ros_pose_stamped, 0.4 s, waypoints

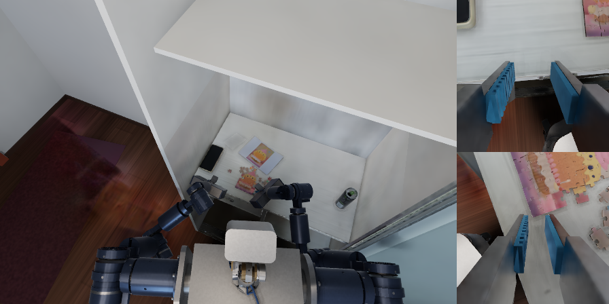R 444 -63 47, 32 35 -88, 74 -68 0, 15. L 473 137 58, 44 -22 -87, -43 -90 1, 31. Camera -83 37 1326, 51 3 -86, 5 -100 -1
right_pose: {position: {x: 0.4442, y: -0.0629, z: 0.0473}, orientation: {x: -0.887, y: -0.390, z: -0.226, w: 0.101}}
right_gripper: {position: 0.0155}
left_pose: {position: {x: 0.4726, y: 0.1374, z: 0.0584}, orientation: {x: 0.943, y: -0.214, z: 0.249, w: 0.061}}
left_gripper: {position: 0.0315}

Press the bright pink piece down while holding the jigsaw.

right_pose: {position: {x: 0.4382, y: -0.0667, z: 0.0526}, orientation: {x: -0.903, y: -0.358, z: -0.220, w: 0.090}}
right_gripper: {position: 0.0151}
left_pose: {position: {x: 0.4505, y: 0.1713, z: 0.0701}, orientation: {x: 0.942, y: -0.219, z: 0.248, w: 0.058}}
left_gripper: {position: 0.0301}
